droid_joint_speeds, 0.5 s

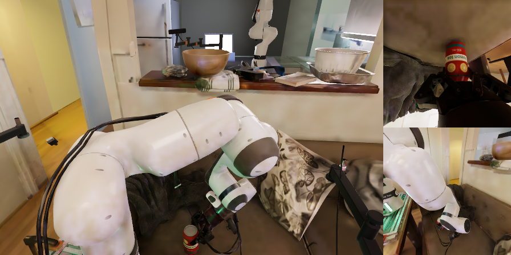R joints -58 72 22 -105 -7 128 -153, 339 -105 237, -35 66 -67, -88 -48 -2, 66. Camera -282 -255 1072, 87 20 -44, 23 -97 0

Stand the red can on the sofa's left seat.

[-0.06, 0.02, 0.05, 0.00, -0.10, 0.00, 0.06, 0.71]
